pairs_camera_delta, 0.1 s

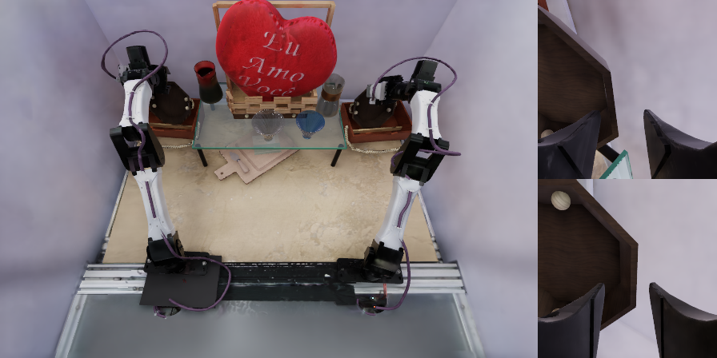R 434 -353 983, -47 -35 81, -7 -90 -43, 45. L -402 -388 991, -19 -37 91, 11 -93 -35, 45. Camera 857, 1 -48 -88

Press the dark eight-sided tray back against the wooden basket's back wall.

R: position x=-1 y=+10 z=+7 rotation rx=-2.4 ry=+0.4 rz=+0.7 grip=+1 | L: position x=-3 y=+16 z=+17 rotation rx=-3.5 ry=+0.8 rz=-1.6 grip=+1
